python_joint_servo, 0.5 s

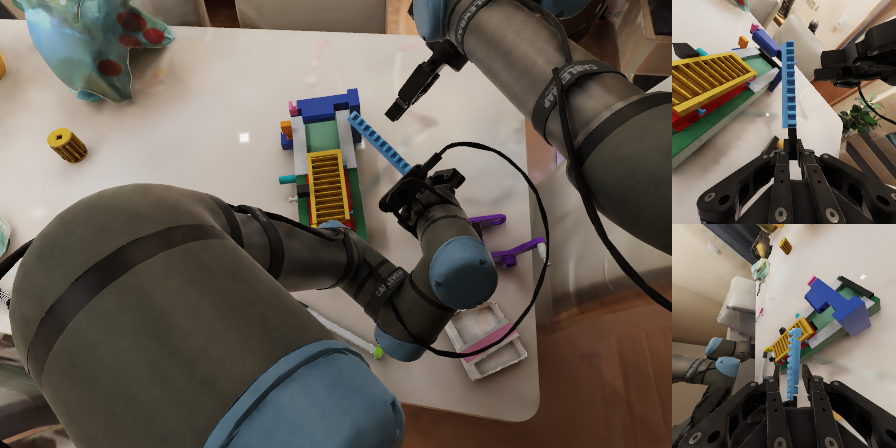R joints -66 -131 -62 -100 138 -55, 601 36 192, -52 59 -62, 70 -12 -70, 36. L joints -124 -118 -124 16 124 -75, 512 -26 111, 81 15 -57, 53 -63 57, 14. Camera 84 12 758, 45 15 -88, 16 -98 -8
right.servo_j([-1.148, -2.289, -1.083, -1.739, 2.403, -0.962])
right.gripper.move(0.036)
left.servo_j([-2.167, -2.053, -2.169, 0.273, 2.172, -1.309])
left.gripper.move(0.014)

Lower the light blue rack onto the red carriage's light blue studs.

left.servo_j([-2.023, -1.811, -2.229, -0.159, 1.958, -0.913])
left.gripper.move(0.000)
